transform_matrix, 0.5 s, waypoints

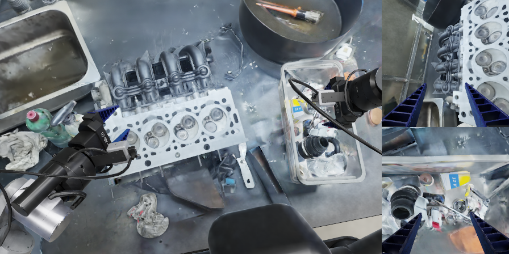R 395 -387 133, 12 30 -95, 99 -15 8, 85. L 420 186 302, 65 -60 -46, -65 -14 -75, 69. Camera 140 71 1034, 30 -6 -95, -20 -98 0
right matrix: 0.119 0.985 0.124 0.395 0.941 -0.152 0.302 -0.387 0.317 0.080 -0.945 0.133; gripper: 0.085
left matrix: -0.385 -0.650 0.655 0.420 -0.787 -0.139 -0.601 0.186 0.482 -0.747 -0.458 0.302; gripper: 0.069

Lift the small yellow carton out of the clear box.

right matrix: 0.097 0.990 0.105 0.405 0.957 -0.122 0.262 -0.385 0.272 0.075 -0.959 0.135; gripper: 0.084
left matrix: -0.385 -0.647 0.659 0.420 -0.788 -0.141 -0.599 0.187 0.480 -0.750 -0.455 0.303; gripper: 0.070
